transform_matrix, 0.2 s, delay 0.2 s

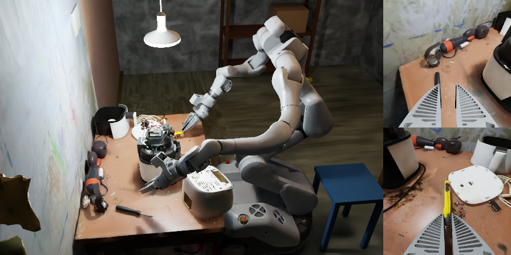R 428 -123 55, 65 20 -73, 31 -95 1, 15. L 648 411 133, 62 -34 -71, -54 -84 -6, 34. Camera 583 1626 1269, -9 -82 -56, -99 11 0
right matrix: 0.695 0.310 0.648 0.428 0.234 -0.951 0.204 -0.123 0.680 0.010 -0.733 0.055; gripper: 0.015
left matrix: 0.576 -0.539 0.615 0.648 -0.418 -0.840 -0.345 0.411 0.703 -0.059 -0.709 0.133; gripper: 0.034

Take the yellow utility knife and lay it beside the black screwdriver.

right matrix: 0.608 0.452 0.653 0.408 0.359 -0.890 0.281 -0.107 0.708 0.064 -0.704 0.086; gripper: 0.000
left matrix: 0.459 -0.675 0.578 0.576 -0.550 -0.726 -0.412 0.387 0.698 -0.129 -0.705 0.169; gripper: 0.036
